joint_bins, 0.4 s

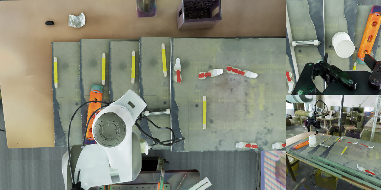R joints 2 0 6 -133 0 132 6, 496 71 184, -4 0 -100, -3 100 0, 87. Camera 614 9 1046, -6 -1 -100, 2 -100 1

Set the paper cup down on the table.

134 128 122 129 127 127 129 255
